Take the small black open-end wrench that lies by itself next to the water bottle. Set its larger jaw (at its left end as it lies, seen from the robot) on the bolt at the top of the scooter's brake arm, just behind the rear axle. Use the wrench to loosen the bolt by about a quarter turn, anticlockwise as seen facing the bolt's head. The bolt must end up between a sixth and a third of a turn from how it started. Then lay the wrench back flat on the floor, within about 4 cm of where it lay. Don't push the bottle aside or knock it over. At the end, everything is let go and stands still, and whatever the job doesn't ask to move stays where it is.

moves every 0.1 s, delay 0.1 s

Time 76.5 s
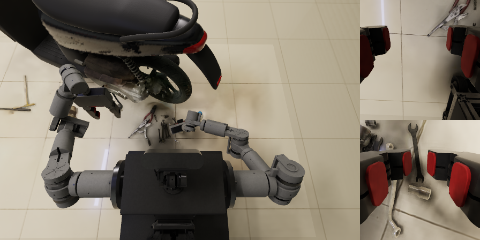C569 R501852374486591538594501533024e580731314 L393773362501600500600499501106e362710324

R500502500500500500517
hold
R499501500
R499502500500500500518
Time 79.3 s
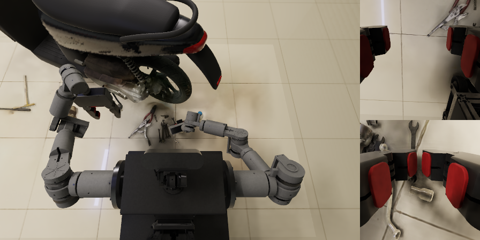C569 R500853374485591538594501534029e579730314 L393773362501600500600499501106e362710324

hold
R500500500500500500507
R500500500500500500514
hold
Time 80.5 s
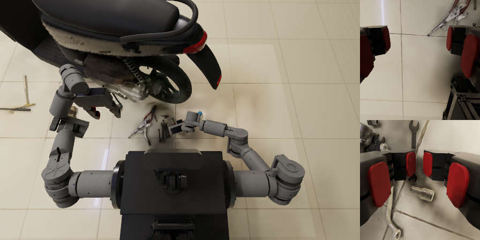C569 R500853374485591538594501534030e579730314 L393773362501600500600499501106e362710324

hold
R500500500500500500508
R500500500500500500515
hold
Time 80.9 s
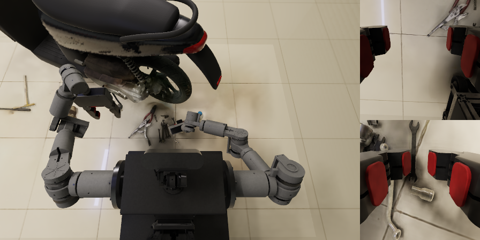C569 R500853374485591538594501534034e579730314 L393773362501600500600499501106e362710324

R500500500500500500508
R500500500500500500516
hold
R500500500500500500508
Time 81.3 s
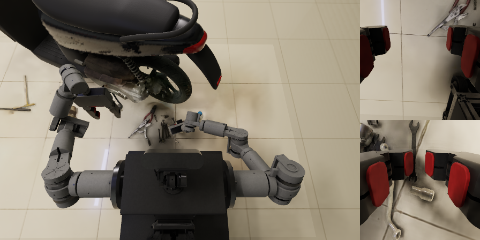C569 R500853374485591538594501534025e579730314 L393773362501600500600499501106e362710324

R500500500500500500515
hold
R500500500500500500510
R500500500500500500509
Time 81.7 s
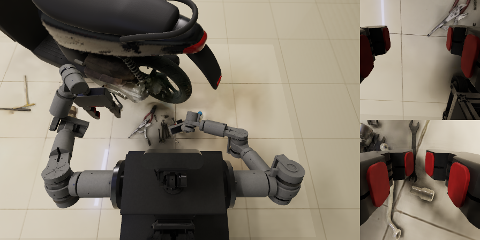C569 R500853374485591538594501534035e579730314 L393773362501600500600499501106e362710324

hold
R500500500500500500510
R500500500500500500509
hold
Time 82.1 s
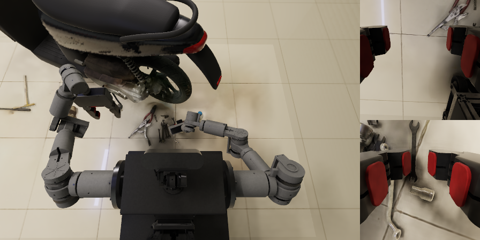C569 R500853374485591538594501534030e579730314 L393773362501600500600499501106e362710324

R500500500500500500511
R500500500500500500510
hold
R500500500500500500510
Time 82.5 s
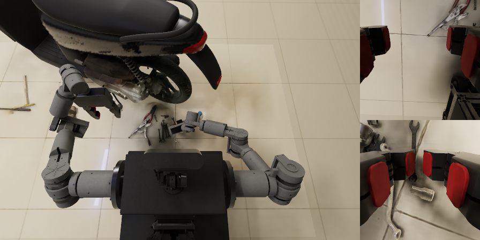C569 R500853374485591538594501534027e579730314 L393773362501600500600499501106e362710324

R500500500500500500509
hold
R499500500500500500510
R500500500500500500509
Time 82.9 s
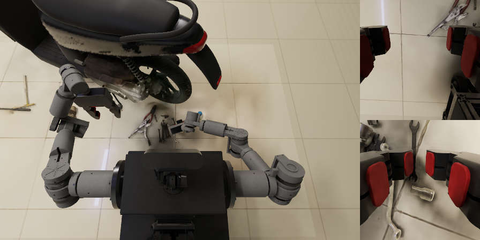C569 R500853374485591538594501534035e579730314 L393773362501600500600499501106e362710324

hold
R500500500500500500511
hold
hold
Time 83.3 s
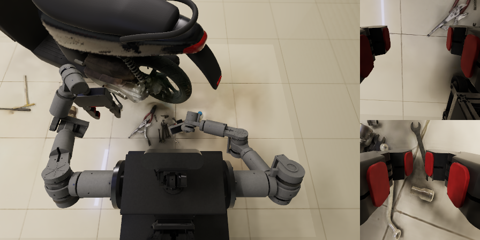C569 R499853374485591538594501534034e579730314 L393773362501600500600499501106e362710324

hold
hold
R500500500500500500507
hold
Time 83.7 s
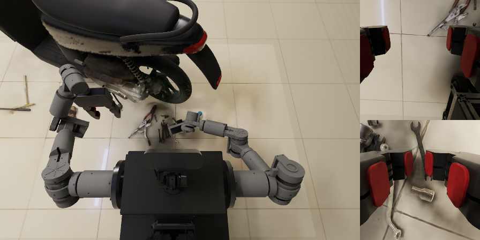C569 R500853374485591538594501534036e579730314 L393773362501600500600499501106e362710324

hold
R500500500500500500509
R499500500500500500508
hold
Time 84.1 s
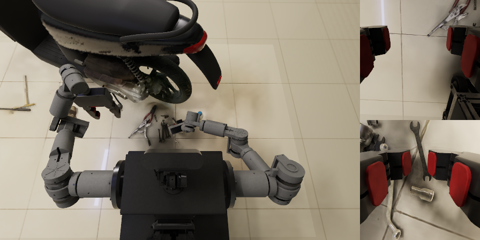C569 R500853374485591538594501534030e579730314 L393773362501600500600499501106e362710324

R500500500500500500510
R500500500500500500509
hold
R500500500500500500510
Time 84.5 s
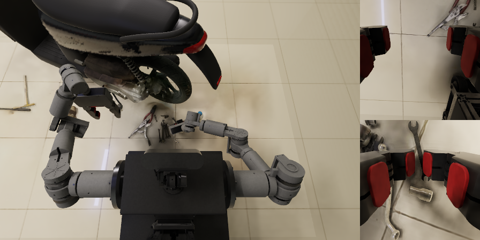C569 R500853374485591538594501533027e579730314 L393773362501600500600499501106e362710324

R500500500500500500510
hold
R500500500500500500510
R500500500500500500509
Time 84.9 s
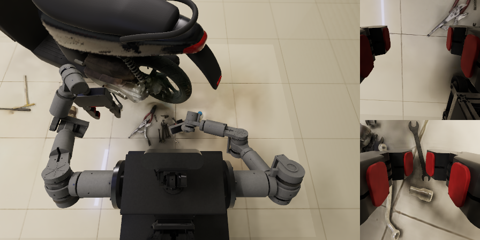C569 R500853374485591538594501533035e579730314 L393773362501600500600499501106e362710324

hold
R500500500500500500510
R502500500500500500510
R504501501
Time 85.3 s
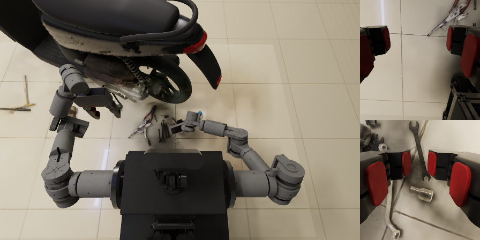C569 R500853374485591538594501534030e579730314 L393773362501600500600499501106e362710324

R505501503500500500510
R505501503500500500509
R505500503
R505500503500500500511
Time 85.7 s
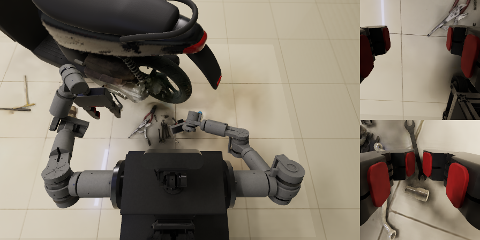C569 R502854375485591538594501533029e581730315 L393773362501600500600499501106e362710324

R505500503
R504500502
R505500502500500500512
R505500503
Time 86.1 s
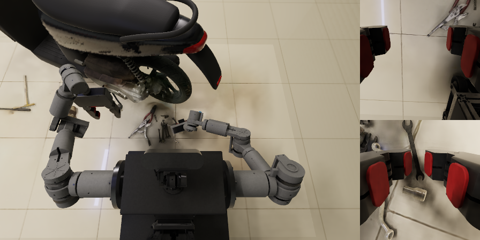C569 R503854375485591538594502533028e582730315 L393773362501600500600499501106e362710324

R504500502500500500513
R502500502
R503500502
R503500502
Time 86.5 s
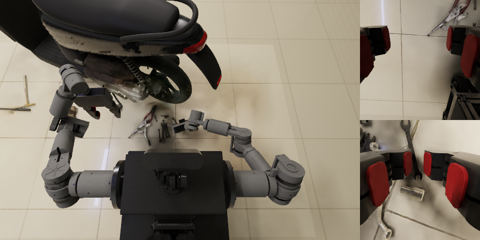C569 R504854375484591538594502533033e584730315 L393773362501600500600499501106e362710324

R503500502
R504500502500500500505
R503500502
R502501502
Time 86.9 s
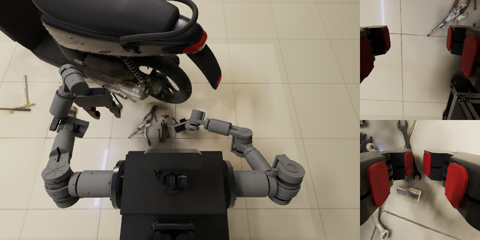C569 R505854376484591538594503533031e585730316 L393773362501600500600499501106e362710324

R502501502500500499505
R503500502
R503500503
R503500502
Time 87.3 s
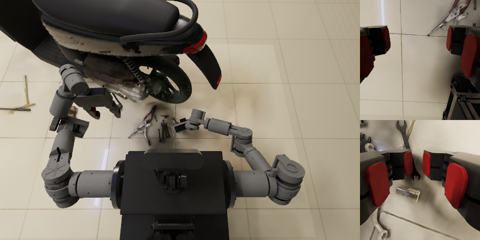C569 R506854376485592537594502533031e585730316 L393773362501600500600499501106e362710324

R503499502
R503499503
R503499503
R502500502500500500508
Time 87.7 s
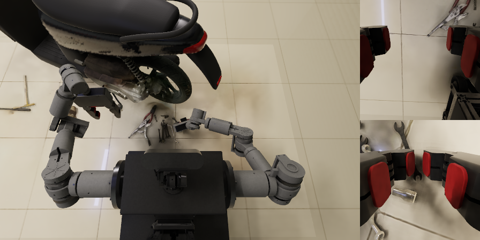C569 R507854377485591538594502533031e585730316 L393773362501600500600499501106e362710324

hold
hold
R501501500500500500516
hold
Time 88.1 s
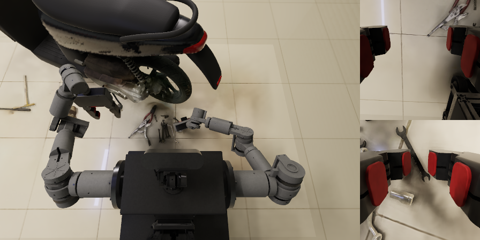C569 R508853379485591538594501533034e586730316 L393773362501600500600499501106e362710324

R500500500500500500508
R500500500500500500510
hold
R500500500500500500510
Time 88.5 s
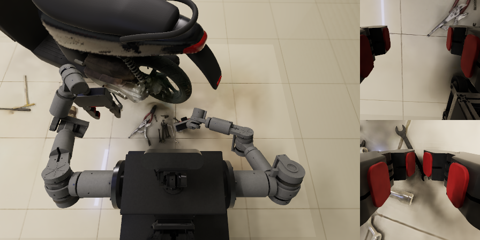C569 R508853379485591538594501533027e586730316 L393773362501600500600499501106e362710324

R500500500500500500509
hold
R500500500500500500510
R500500500500500500509
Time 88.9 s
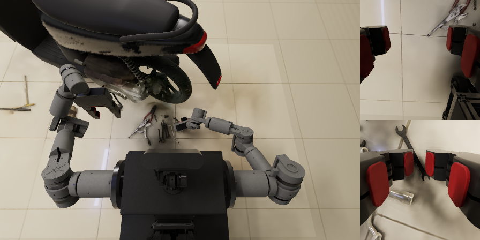C569 R508853379485591538594502533034e586730316 L393773362501600500600499501106e362710324

hold
R500500500500500500510
R500500500500500500509
hold
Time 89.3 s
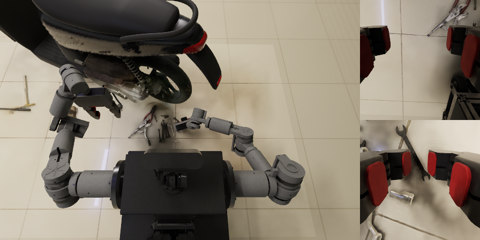C569 R508853379485591538594502533030e586730316 L393773362501600500600499501106e362710324

R500500500500500500510
R500500500500500500510
hold
R500500500500500500511
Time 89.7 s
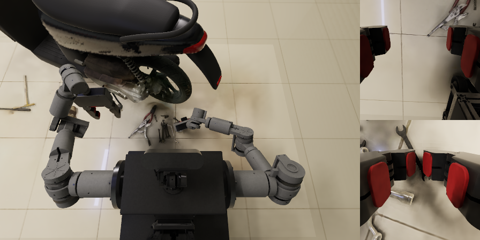C569 R508853379485591538594502533027e586730316 L393773362501600500600499501106e362710324

R500500500500500500509
hold
R500500500500500500510
R500500500500500500510
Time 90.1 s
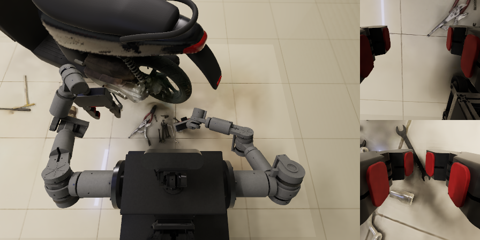C569 R508853379485591538594502533034e586730316 L393773362501600500600499501106e362710324

hold
R500500500500500500510
R500500500500500500509
hold
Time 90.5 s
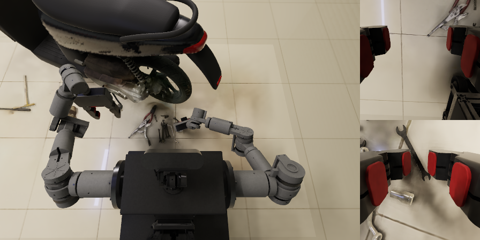C569 R508853379485591538594502533030e586730316 L393773362501600500600499501106e362710324

R500500500500500500510
R500500500500500500510
hold
R500500500500500500510
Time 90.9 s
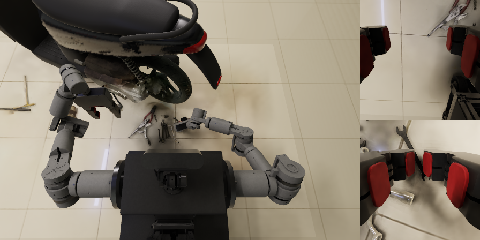C569 R508853379485591538594502533027e586730316 L393773362501600500600499501106e362710324

R500500500500500500509
hold
R500500500500500500510
R500500500500500500510
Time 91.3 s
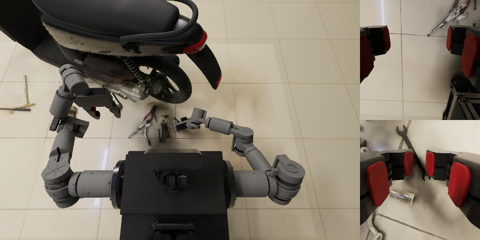C569 R508853379485591538594502533034e586730316 L393773362501600500600499501106e362710324

hold
R500500500500500500510
R500500500500500500510
hold
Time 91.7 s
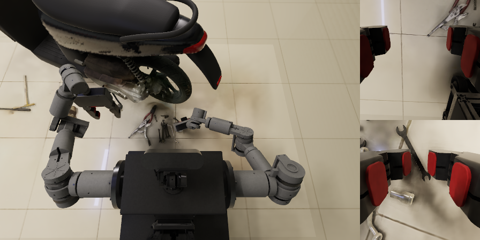C569 R508853379485591538594502533030e586730316 L393773362501600500600499501106e362710324

R500500500500500500510
R500500500500500500509
hold
R500500500500500500510
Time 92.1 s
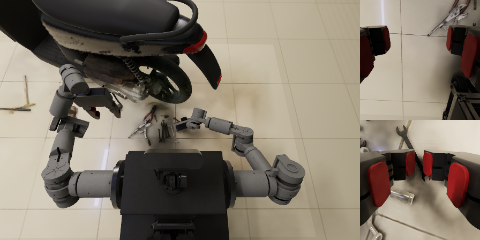C569 R508853379485591538594502533026e586730316 L393773362501600500600499501106e362710324

R500500500500500500509
hold
R500500500500500500511
R500500499500500500510
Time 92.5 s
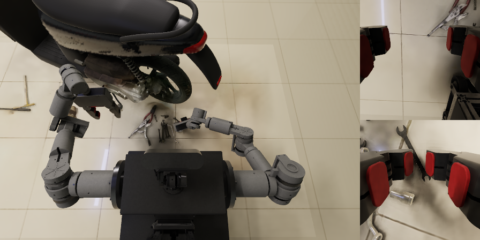C569 R508853379485591538594502533035e586730316 L393773362501600500600499501106e362710324

hold
R500500500500500500514
R500500500
hold
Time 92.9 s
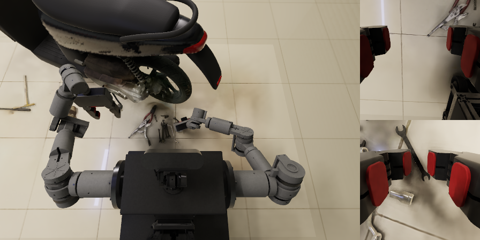C569 R508853379485591538594502533027e586730316 L393773362501600500600499501106e362710324

R500500500500500500515
hold
hold
R500500500500500500516
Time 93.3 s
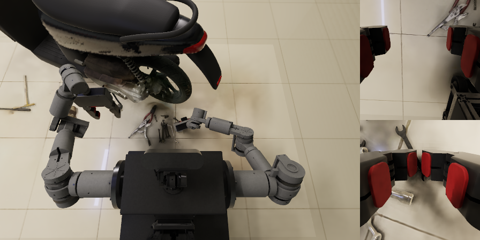C569 R508853379485591538594502533027e586730316 L393773362501600500600499501106e362710324

hold
hold
R500500500500500500516
hold
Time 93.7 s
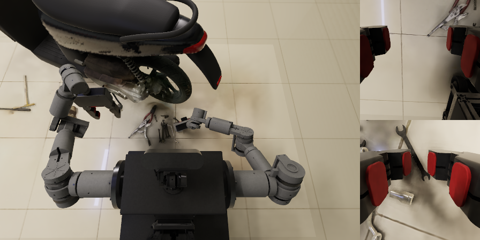C569 R508853379485591538594502533038e586730316 L393773362501600500600499501106e362710324

hold
R500500500500500500515
hold
hold
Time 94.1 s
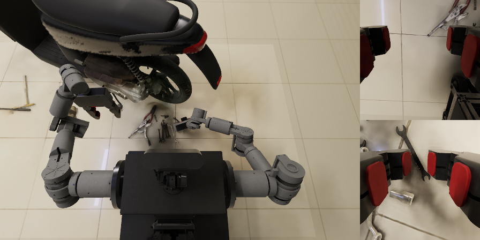C569 R508853379485591538594502533027e586730316 L393773362501600500600499501106e362710324

R500500500500500500516
hold
hold
R500500500500500500517
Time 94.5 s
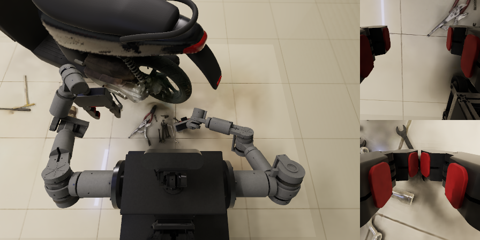C569 R508853379485591538594502533026e586730316 L393773362501600500600499501106e362710324

hold
hold
R500500500500500500517
hold
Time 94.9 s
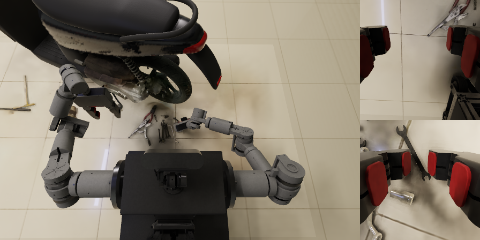C569 R508853379485591538594502533037e586730316 L393773362501600500600499501106e362710324

hold
R500500500500500500517
hold
hold
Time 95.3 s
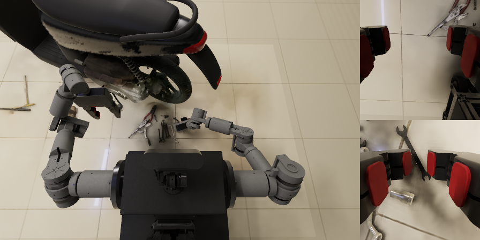C569 R508853379485591538594502533023e586730316 L393773362501600500600499501106e362710324

R500500500500500500518
hold
hold
R500500500500500500518
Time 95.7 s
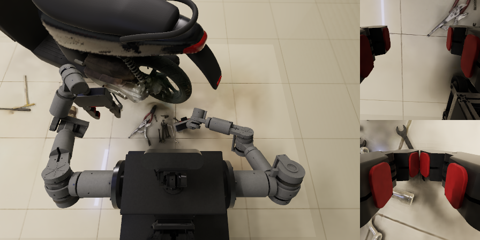C569 R508853379485591538594502533025e586730316 L393773362501600500600499501106e362710324

hold
hold
R500500500500500500525
hold
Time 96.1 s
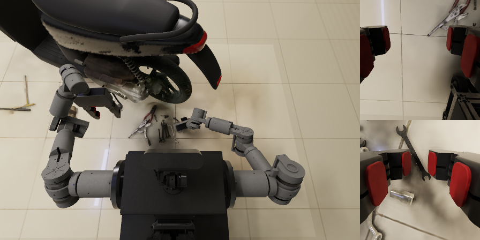C569 R508853379485591538594502533036e586730316 L393773362501600500600499501106e362710324

hold
R500500500500500500519
hold
R500500500500500500507
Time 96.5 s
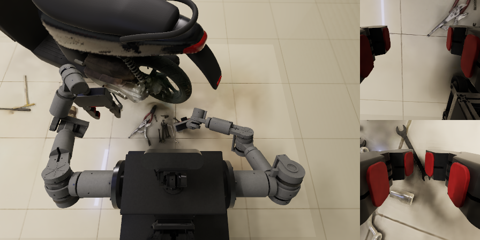C569 R508853379485591538594502533025e586730316 L393773362501600500600499501106e362710324

R500500500500500500515
hold
R500500500500500500508
R500500500500500500514
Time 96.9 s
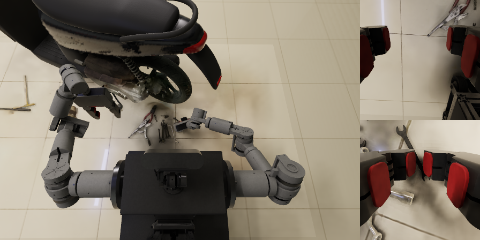C569 R508853379485591538594502533031e586730316 L393773362501600500600499501106e362710324

hold
R500501500500500500484
R499500500500500500490
R500500500
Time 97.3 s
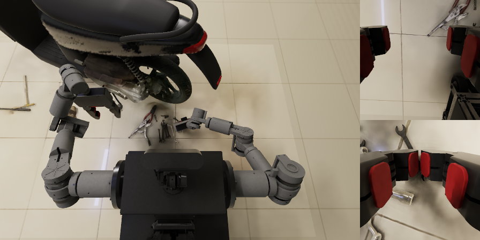C569 R508854379485591538594502533007e586730316 L393773362501600500600499501106e362710324

R500500500500500500506
R500501500500500500506
R500503500500500500506
R500504500
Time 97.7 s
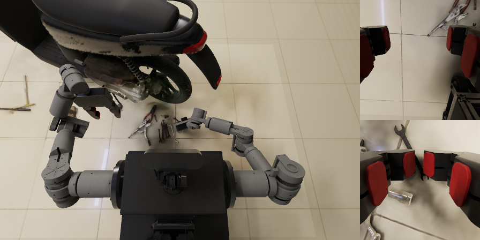C569 R509854379486591538594501533012e586730316 L393773362501600500600499501106e362710324

R500502500
R502500499500500500505
R505500497
R507501496501499500506
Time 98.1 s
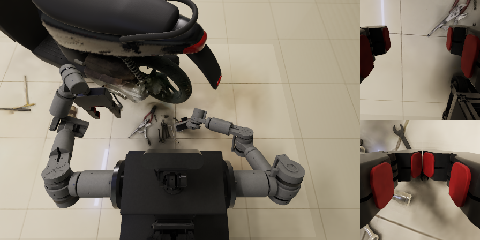C569 R509854379485591538594501534004e586730316 L393773362501600500600499501106e362710324

R508501497501499500506
R508502497500499500506
R508502497
R508501497
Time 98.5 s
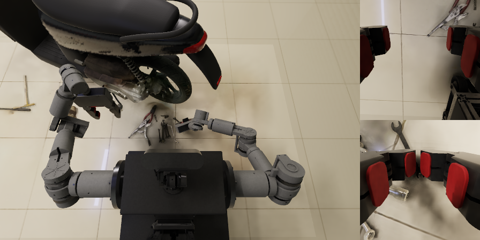C569 R511854378484591539594501535011e590731316 L393773362501600500600499501106e362710324

R507500496
R505500498
R505501497500500500506
R505501497500499500506
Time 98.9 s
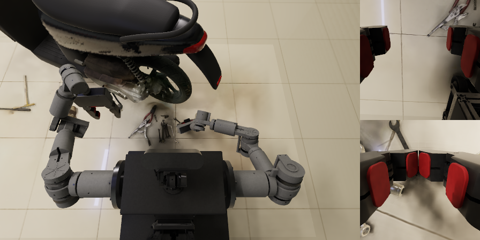C569 R513854376484591539593501536003e593731316 L393773362501600500600499501106e362710324

R505501497500499500506
R505500498500500500506
R505500498
R504500499
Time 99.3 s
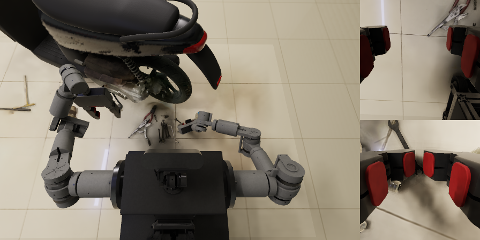C569 R515854376484591539593501536011e596732316 L393773362501600500600499501106e362710324

R503500499
R504501498
R503501498500500500506
R503500499500500500506
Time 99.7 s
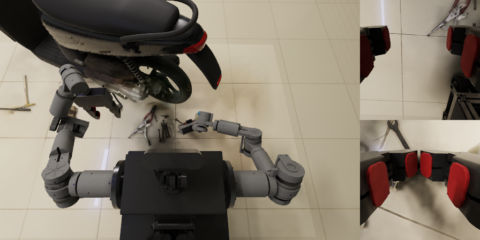C569 R516854375484591539593501536004e598732316 L393773362501600500600499501106e362710324

R504500499500499500506
R503502498500499500506
R503504498501500500506
R502504498500500500506
